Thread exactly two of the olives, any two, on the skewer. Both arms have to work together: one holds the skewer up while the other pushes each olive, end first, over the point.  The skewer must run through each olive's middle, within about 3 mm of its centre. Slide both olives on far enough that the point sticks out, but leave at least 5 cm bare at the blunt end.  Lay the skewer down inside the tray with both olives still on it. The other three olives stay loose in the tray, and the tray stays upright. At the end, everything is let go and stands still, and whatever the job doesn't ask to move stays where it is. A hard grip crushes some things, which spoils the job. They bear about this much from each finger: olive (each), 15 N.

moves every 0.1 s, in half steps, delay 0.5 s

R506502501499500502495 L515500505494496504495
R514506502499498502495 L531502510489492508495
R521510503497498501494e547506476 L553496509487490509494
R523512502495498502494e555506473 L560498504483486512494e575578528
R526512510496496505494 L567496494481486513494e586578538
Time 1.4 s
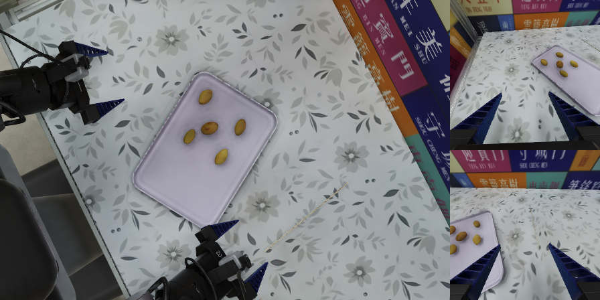C588 R519802216567557549557503418104e417760149 L448803301578557527534498406103e337742258

R531516510496498505494 L571496480481488513494
R535516505494498504494 L567498474481486513494
R535520505496498505494e560504490 L563504470481486513494e603546530
R538520504496498505494e562500489 L560506466481488513494e597536543
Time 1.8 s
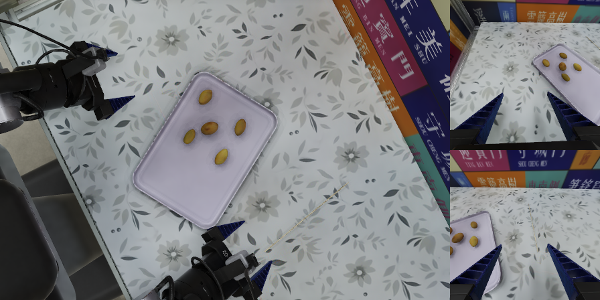C588 R521803216566558548557503418098e421760147 L452805302572564526539493408097e343749258

R534522507494496504494 L559506464482490514494
R532522508494496504494 L556506460480488515494
R531526505496496505494 L554506459480486515494e594510549
R531528505495498506494 L553508458480486515494e589502550
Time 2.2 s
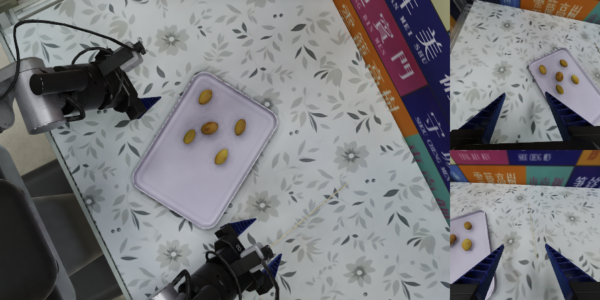C588 R528806218563562548559502419088e433763147 L467805298560577523553484417087e367765262

R531528504494498504494 L551510458482490516494
R524530505494498504494 L548510458482488516494
R511522501496498503494e518500504 L529506476489492508494e547490535
R510522502498498504494 L526506477489494510494e546488528
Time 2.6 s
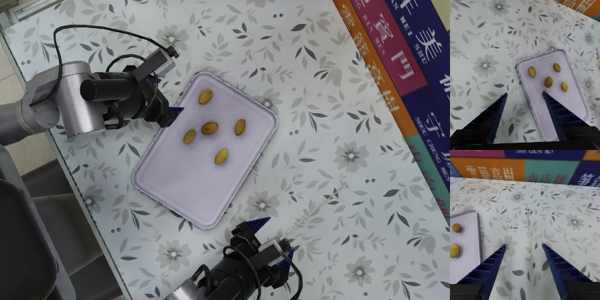C588 R535811220560565547561501421080e443763147 L478807291549586517564478426079e387770268

R508516502499498502494e512500503 L517506482492496507494e533490520
R504518502497498501494 L528506473489492508494
R503524499496498503494 L535514463484488515494
R502518501496498503494 L544514454486492511494e559478515
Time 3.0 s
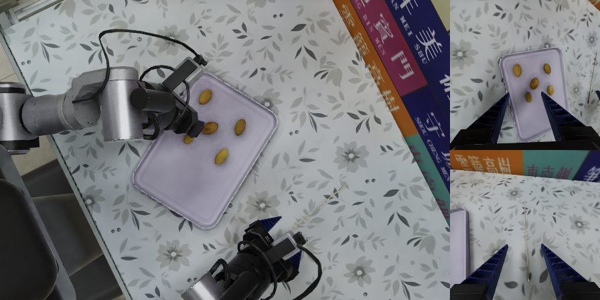C588 R540816221557568546562500422071e450764149 L487809282539592508573475436070e404769275

R502506501499500502494 L537514462495496506494e541482517
R500502500500500500494 L529514467498500504494
R498502499500500500494 L519508478499500502494
R498502499500500500494 L514510480500500500494
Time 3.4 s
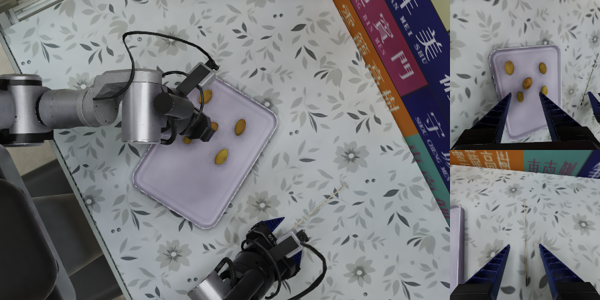C588 R542820221555570545563500423063e453764150 L493810277532595502578475442061e412767279

R500502500500500500494 L513512482500500500494e512490526
R500500500500500500494 L510512483500500500494e514488531
R500500500500500500494 L511508492503502499494
L510508489
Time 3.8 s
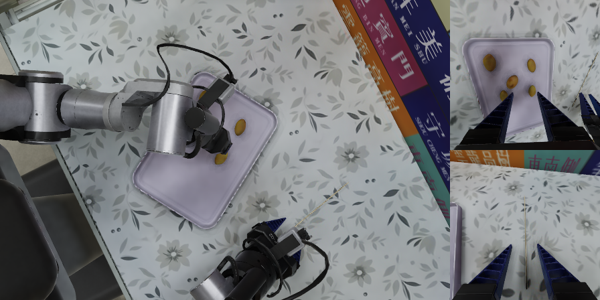C588 R542821221555570545564500423054e454764150 L500813269528596499581476446053e421763280

L507506490e512488521
L506506492e513486528
L506506496
L506506492
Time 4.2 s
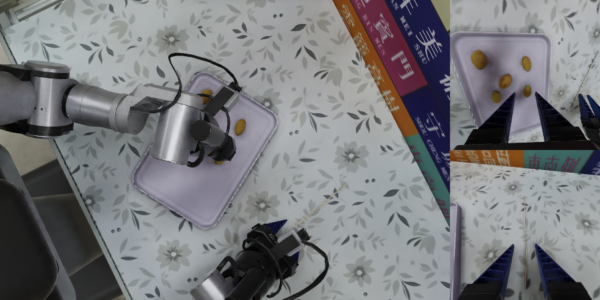C588 R542821221555570545564500423045e453764150 L502815266528596499581476447044e423761284

L505504494e512486521
Le511488523
L502500505
hold
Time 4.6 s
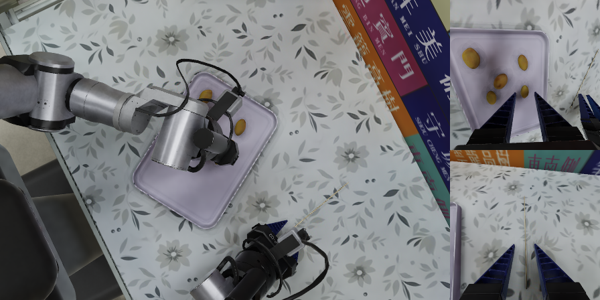C588 R542821221555570545564500423043e453764150 L503816264528596498581475447042e425760287

hold
R502504501500500500481
R504510500500500500481
R506512501500500500490
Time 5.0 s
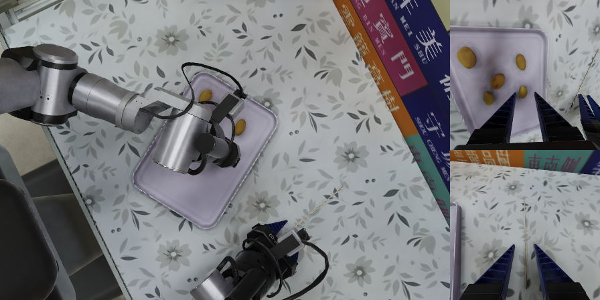C588 R542821221555570545564500423043e453764150 L504817263528596498581475447042e426758289

R504512500
R500512500
R498510499
R498510499
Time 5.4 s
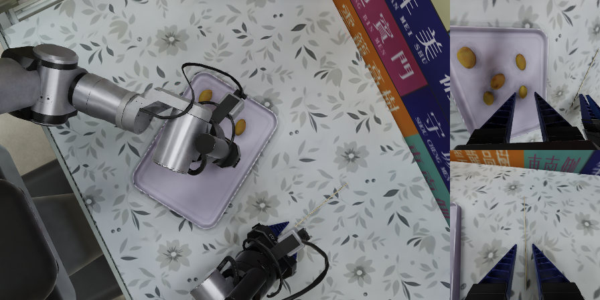C588 R542822221555570545564500423030e454764150 L504817263528596498581476446042e426758289

R500510500
R498512499
R500510500
R500510500
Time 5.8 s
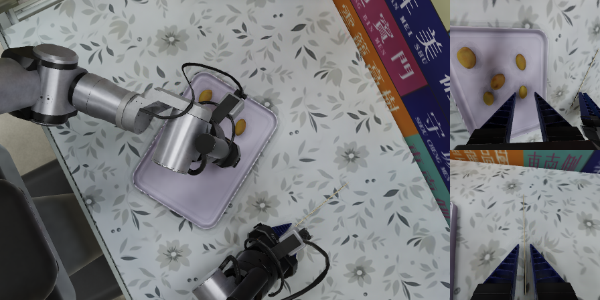C588 R543824221555570545564500423025e454764151 L504817263528596498581476446042e426758289

R500510500
R500508500
R499510497
R497514496
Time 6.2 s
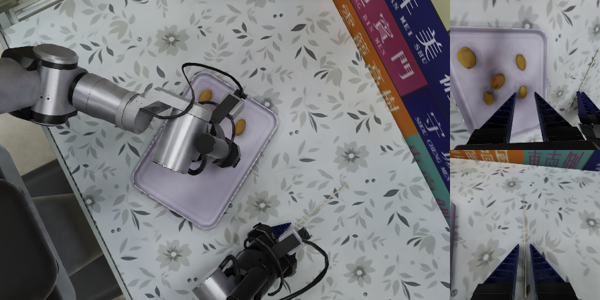C588 R543825221555570545564500423025e454764151 L504817263528596498581476446042e426758289

R500500500500500500500
R500500500
hold
hold
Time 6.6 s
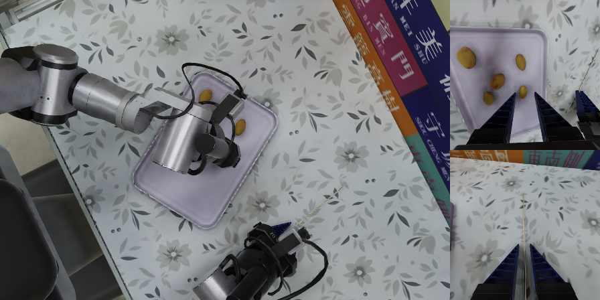C588 R543826221555570546564500423025e454764152 L504817263528596498581476446042e426758289

hold
hold
R501502498500500500486 L501510498500504500495
R500502500500500500486 L499522497500506500495
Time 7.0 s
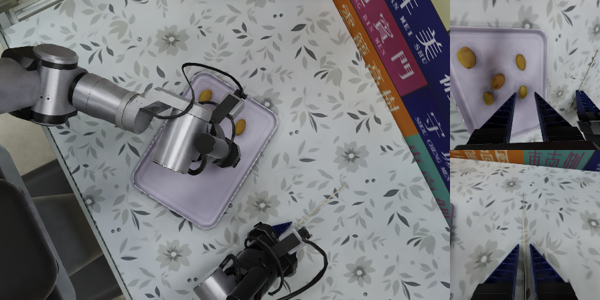C588 R544826221556569546564500423025e454764152 L504817263528596498581476446042e426758289

R500504500500500500482 L498528499500504500494
R498502499500500500489 L496530498499502502494e504490524
L496526500499500502494e508486530
L500516504
L500510500500500500494
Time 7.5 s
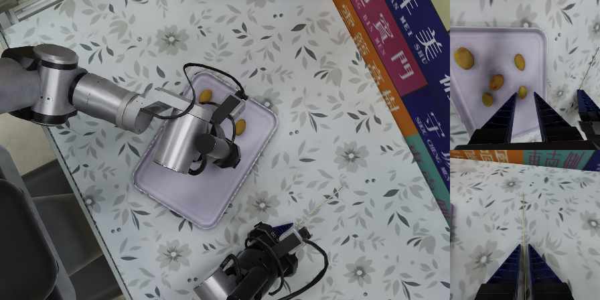C588 R544826221555569546564500423015e454764152 L505818262528596498580475445038e427758289

L500506500500500500494
R493480501 L498502499500500500494e508488517
R488458503 L499502497500500500494e509486519
R477442511501494498500 L504498502503502499494
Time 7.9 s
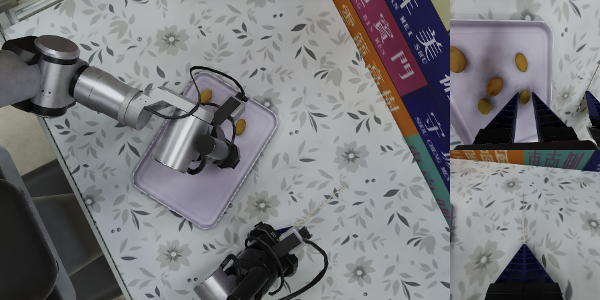C588 R544826221556569546564500423001e454764152 L504823262528596497579475444030e427756293

R465440514502488496500 L501500498500500500494
R459444516504488497500 L496502503500500500494
R451452519501486498500 L497502501500500500494
R443460522501484498500 L498502499500500500495e509486518
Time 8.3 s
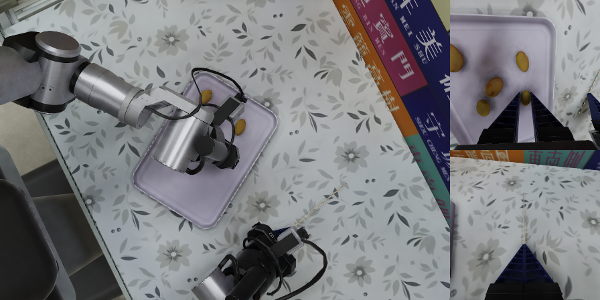C588 R542826221555570545564500423002e454764151 L504825262528596496579475444023e427756294

R439462522503484499499 L498500499500500500495e511484518
R437466521501484498499 L505486504502502501507
R438470524501484498499 L509474509
R436472523503484499499 L516464508
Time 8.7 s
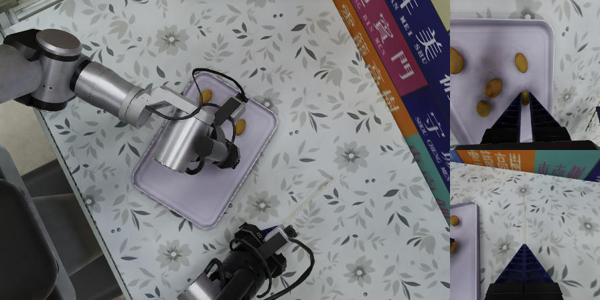C588 R534815223552570549569500428002e450763147 L505824262528596497579475444017e428755295

R437474521501484498499 L528458515491498487500
R434478522500484500499 L544452525483496474500
R457482517503490499499 L530470521489496482500
R486490507 L534474518486498482500
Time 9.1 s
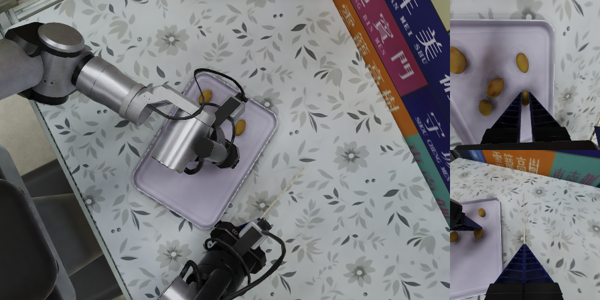C588 R521808227546570555577500436002e446761142 L504823263527596497579476443017e429753298

R501494503 L551470524481498475500e478494532
R503494504 L535478525489496482500
R503494504 L535482521488498483500
R503494504 L553476525482498476500
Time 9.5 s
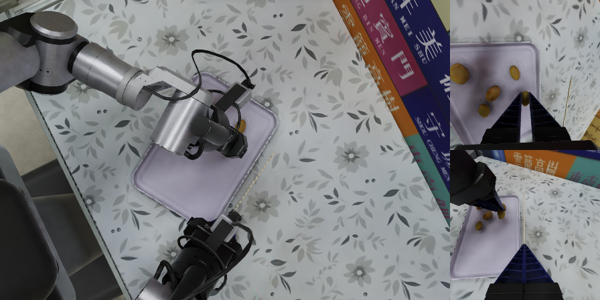C588 R508805231540570560583500444002e442760140 L510815267537593492577465446017e427752302

R503494504 L537484529488496483500
R501496503 L532488517489496486500
L542484515486498482500
L540486519488496483500
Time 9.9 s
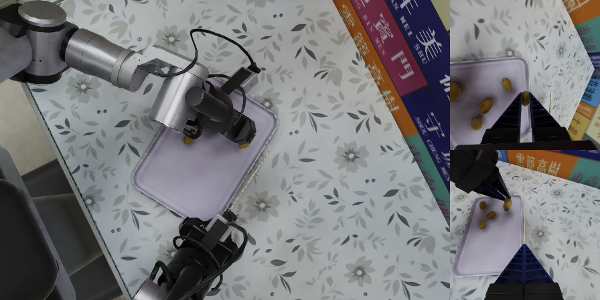C588 R507804231539569560583501445002e441760139 L518810271550585483571449451017e423752306

L525490514492496489500
L519492498495498496500
L521490492
L525486490
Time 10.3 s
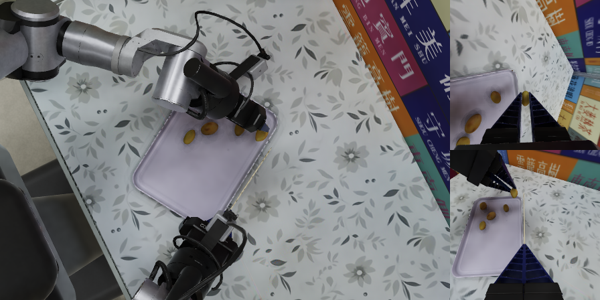C588 R507804232540569561584500445002e441760139 L527807275561576476563436457017e421752308

L521488492
L517490492
L515490492
L510492493
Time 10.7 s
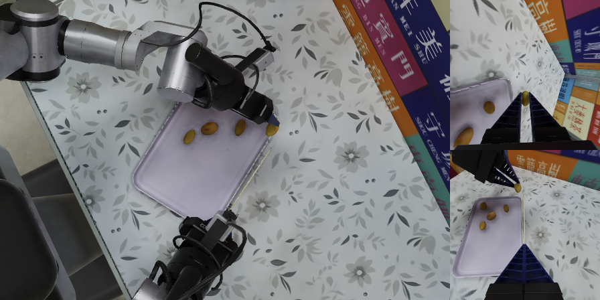C588 R507804232540569561584500445002e441760139 L532806277566571475560430461017e422752307

L503492493
L498494490
L497494488
L498498490
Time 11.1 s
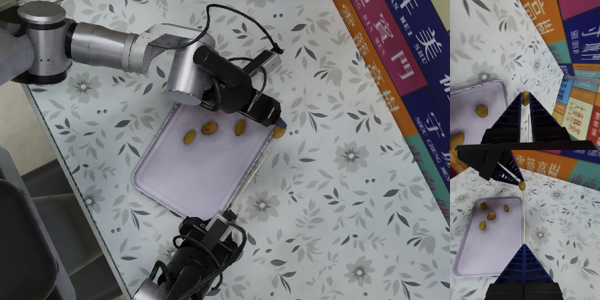C588 R507804232540569561584500445002e441760139 L535805276566571475560430461017e425751306

L499496493
L500496496
L502496496
L501496498
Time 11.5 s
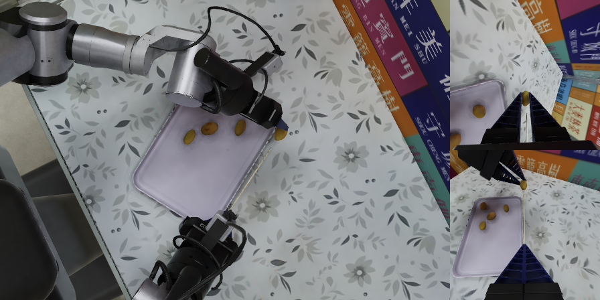C588 R507804232540569561584500445002e441760139 L536805275566570475560430461017e425751305

L501496498
L503494499
L504496497
hold
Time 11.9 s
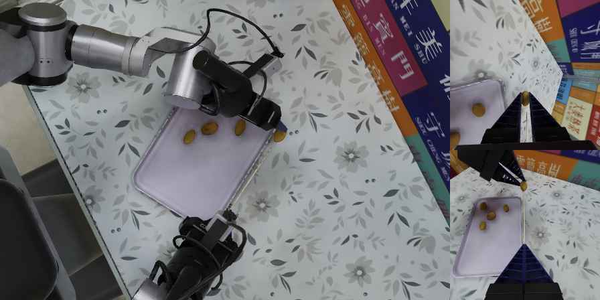C588 R507804232540569561584500445002e441760139 L535805274566570475560430461017e425751305

hold
hold
hold
L496498498
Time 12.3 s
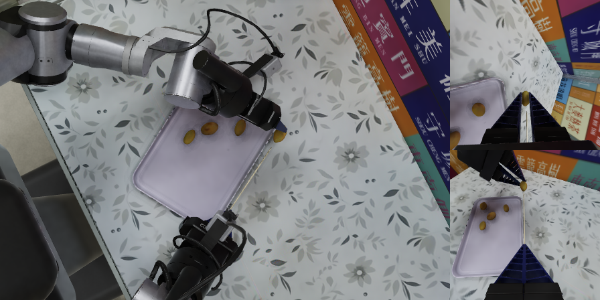C588 R507804232540569561584500445002e441760139 L535804274566570474560430461017e425751306

L495496496
L492498494
L490500493
L490502493
L493502492
L493504492
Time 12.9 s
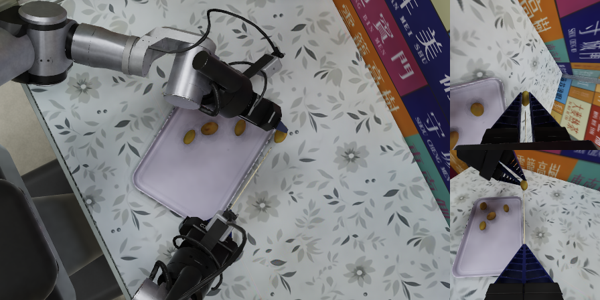C588 R507804232540569561584500445002e441760139 L535804273567570474559429462017e425751306

L491504491
L492504489
L492504489
L491502487
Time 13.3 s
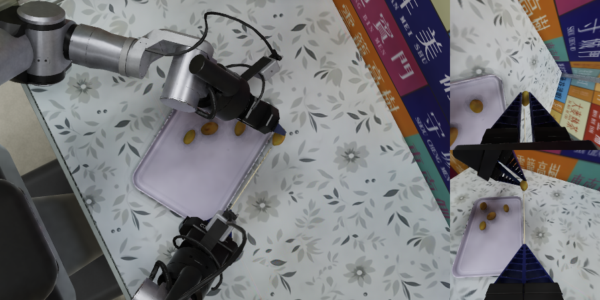C588 R507804232540569561584500445002e441760139 L534803272567570474559429461017e424752306

L487504485
L488502483
L487502481
R502498501 L492502485
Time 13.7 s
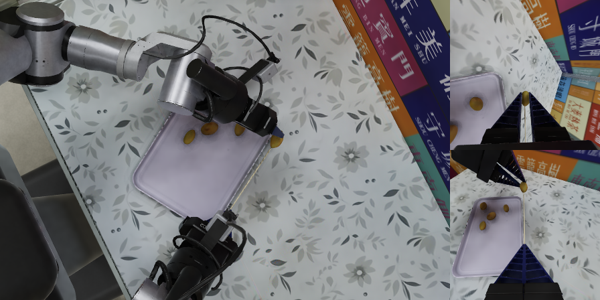C588 R507804232540569561584500445002e441760139 L533803271567570474559429461017e423752306

R503498504 L493504488
R503496504 L493504488
R505494504 L492504485
R504492506 L491504482
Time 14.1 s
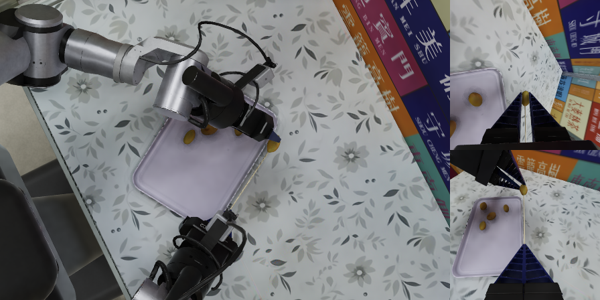C588 R507804232540569561584500445002e441760139 L531803268567570475559429461017e422753305

R506492507 L492504479
R507490508 L491504476
R508488511 L488504474
R508488511 L487504472495504502500
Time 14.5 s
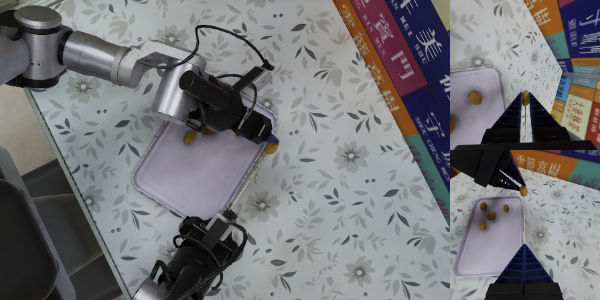C588 R507804232539569560584500445002e442760140 L531803268567570476559430461017e421754305

R507486512 L488506468495504502500
R509486513 L488506470495504502500
R509486513 L489504471496504503500
R509486513 L489504471496504503500
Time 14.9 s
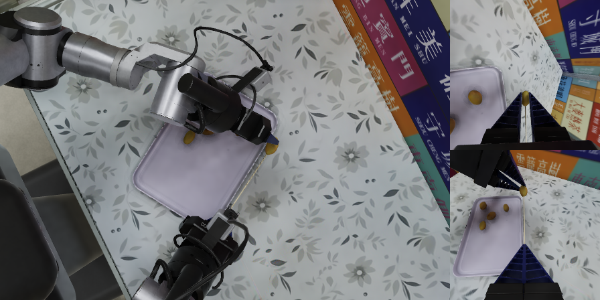C588 R507803232539570560584500445002e442760140 L531803267568570477559430461017e421754304

R508486511 L489504471496506503500
R508486511 L489504473496506503500
R508486511 L489504473495504502500
R508486511 L490504473495504502500
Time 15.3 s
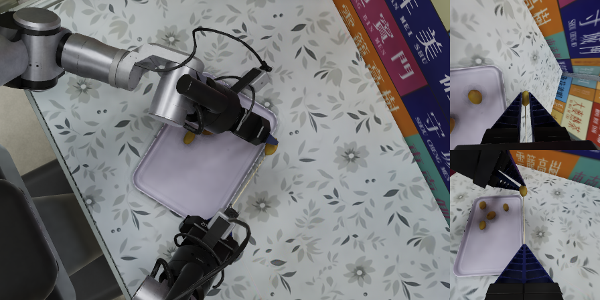C588 R507804232539571559583500445002e443760141 L530803267568570477559429462017e421755304

R508486511 L490504475
R508486511 L490504475
R507488510 L493504481
R506490507 L495502487
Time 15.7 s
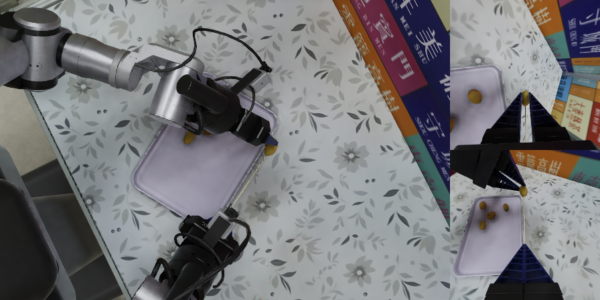C588 R507804232539571559583500445002e443761141 L530803267568570476559429461017e421755304

R505492504 L497502492
R504496502 L499500497
R502498501 L502500505
R499500497 L503500508
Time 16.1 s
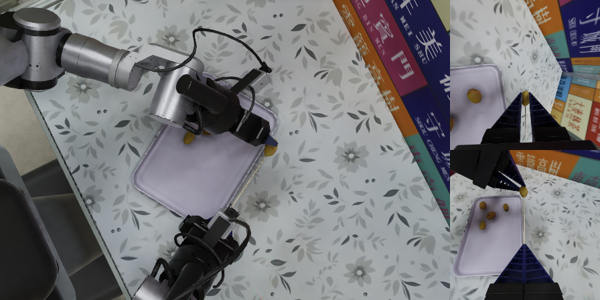C588 R507804232539571559583501445002e443760141 L530803266568570476559429462017e421755304

R501502498500498500514 L503500508
R501502498498498499509 L503500508
R506508501 L502500505
R506514505
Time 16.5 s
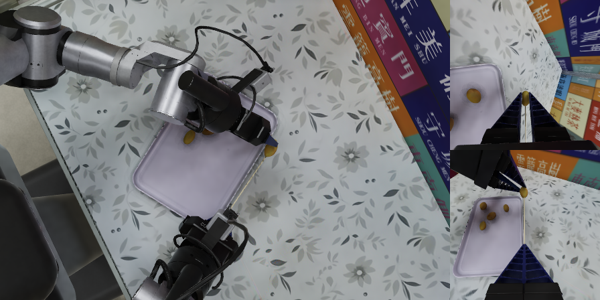C588 R507803232539569560584500445002e442760140 L530803266567570473559429462017e421754305

R507512508
R506508507
R503504504500500500491
R502502501500500500491
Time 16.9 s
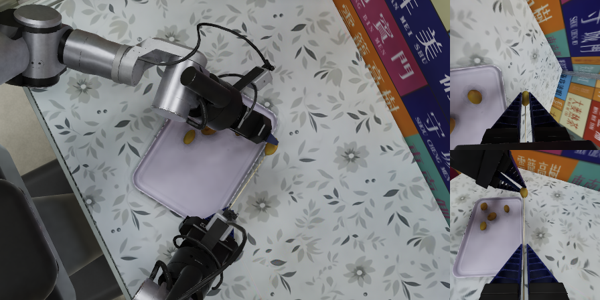C588 R507803232539569561584500446010e442760140 L531803267566570473559429462017e422754305

hold
hold
hold
L501500503500500500514
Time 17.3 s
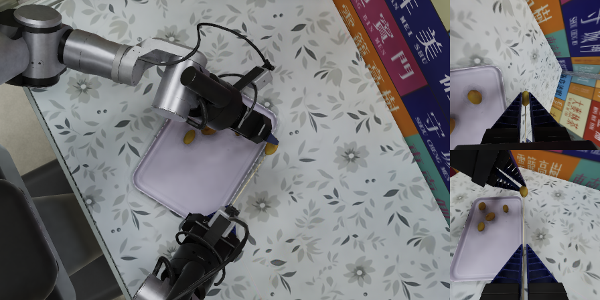C588 R508805234539569561584500446006e442761141 L531803267566570473559429462017e422754305

L503500504
L505502503496504503496
L508504502494508504494
L513504506493508506495
L508506506496506505500
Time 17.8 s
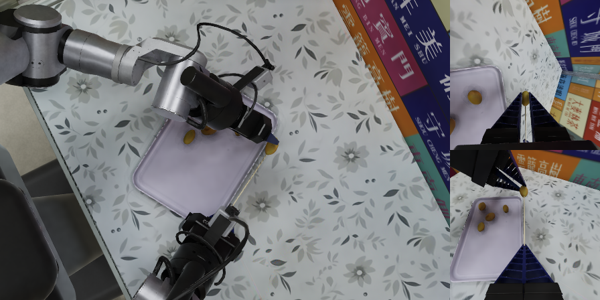C588 R508805234539569561584500446002e442761141 L531803267566570473559429462020e422753305

L506500505499502502495
L502500501500500500494
L501498498498500499494
L501498498498500499494
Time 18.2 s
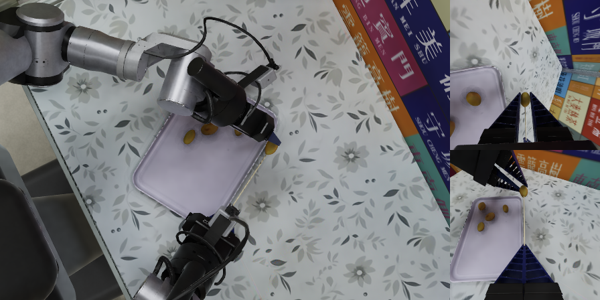C588 R508805234539569561584500446002e443761141 L532804267564570468559429461022e424752306

L500500500500500500495
hold
hold
hold
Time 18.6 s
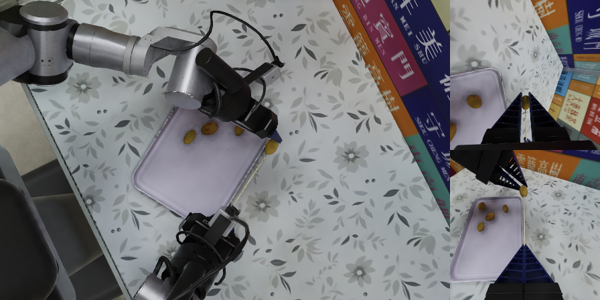C588 R508805234539569561584500446002e443761141 L533805268562571466559429461015e426751306

hold
hold
hold
hold
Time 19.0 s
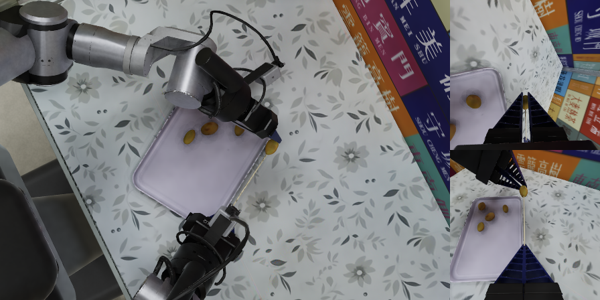C588 R508805234539569561584500446002e443761141 L533805268562570466559429461012e425751306

R501496503 L497502492
R504492506 L492502483
R507490510 L490504475
R507486512 L488504470
R508484515 L486504465
R510482516 L485506462495504502500
R511480518 L484506459494504504500
R511476518506500496499 L481506456496506505500
R511476518506500496499 L481506456496506505500
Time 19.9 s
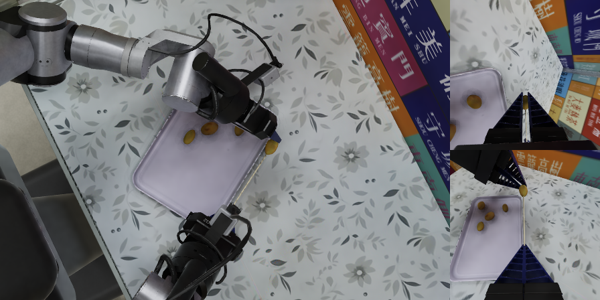C588 R508806234539571560584500446002e444761142 L532805268564570468559429461012e425751305

R511476518506500496499 L483508457494506504500
R511476518507500494499 L482508458494506504500
R510476520507500494499 L482506458494506504500
R510476520507500494499 L482506458494506504500
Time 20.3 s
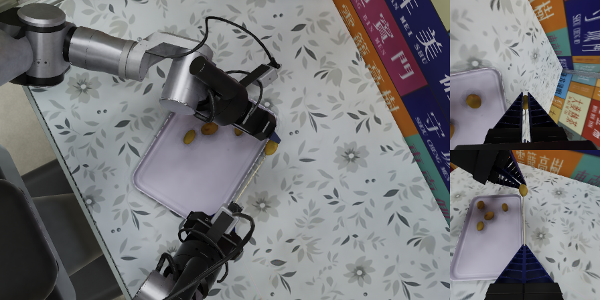C588 R508806234538572558584500445002e445761143 L532805268565570470559429461012e424752305

R510476520507500494499 L482508458494506504500
R510476520507498494499 L482508458494506504500
R510476520509498495499 L482508458494506504500
R510476520509498495499 L482508458494506504500
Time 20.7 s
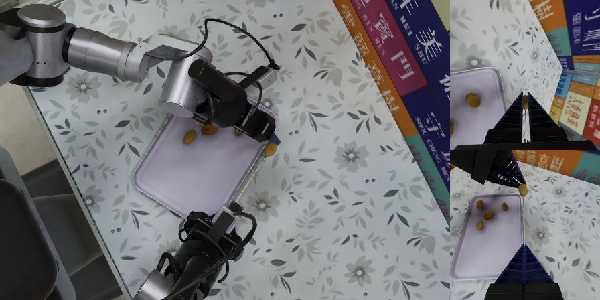C588 R508806234538573558584500445002e445762143 L532805267565570470559429461012e424752305

R513476519508500493499 L484506459494506504500
R513476519508500493499 L484506459494506504500
R510476520507500494499 L483506461496506505500
R510476520509500495499 L481508460496506505500
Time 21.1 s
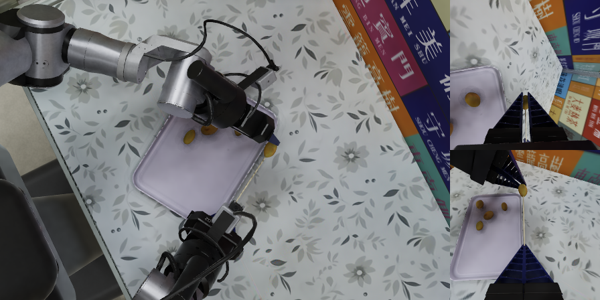C588 R508806234537573558584501445002e445762143 L532805267565570470559429461012e423753305

R510476520509498495499 L481508460493506506500
R510476520507498494499 L481508460493506506500e503500499
R510476520508500493499 L483508461494506504500
R510474520508500493499 L483506461496506505500
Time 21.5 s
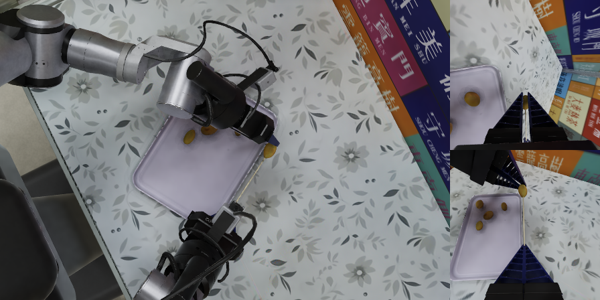C588 R509806234538573558584500445002e445762143 L532805266565570470559429461012e423753305

R510474520509500495499 L483506461496506505500
R510474522509498495499 L483506461496508505500
R510474520507498494499 L483506461494506504500
R511474518507500494499 L482506463494506504500
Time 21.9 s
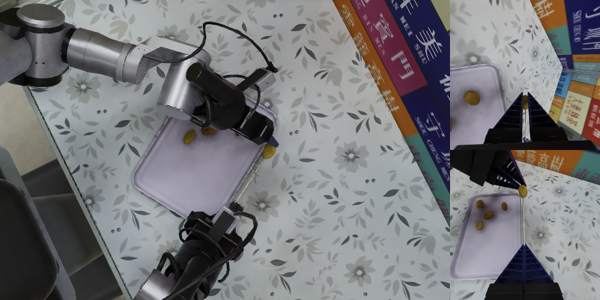C588 R509806233537573558584500445002e445762143 L531805266565570470559429462012e423753305

R511476518507500494499 L482508463494506504500
R511476518507500494499 L484508464496506505500
R509476518507498494499 L483508466496506505500
R509476518507498494499 L483508466496506505500
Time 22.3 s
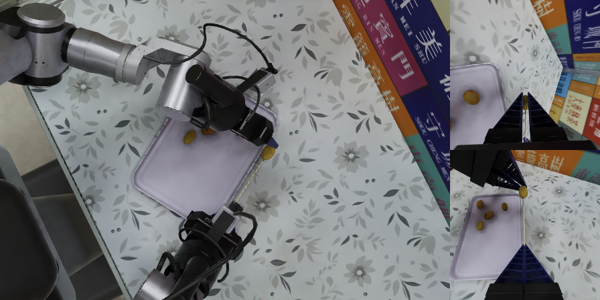C588 R508806234537573558584501445002e445762143 L531805265565570470559429461012e423752305

R511476518507500494499 L483506466494504504500
R511476518508500493499 L485506466494504504500
R507482514506500496499 L487506476
R501492507 L492504489
